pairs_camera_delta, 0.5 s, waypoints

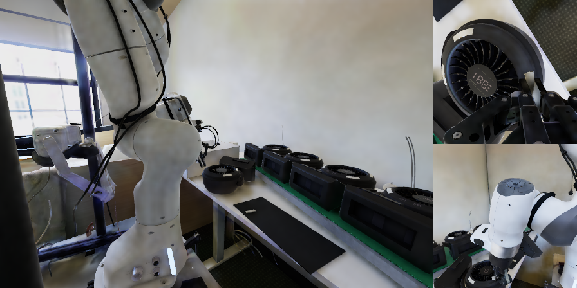R -64 95 821, 42 89 15, -91 41 9, 11. Camera 381, 1 -98 -20

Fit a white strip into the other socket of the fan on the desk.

position x=+2 y=+2 z=+16 rotation rx=+0.8 ry=+0.1 rz=-0.9 grip=-11
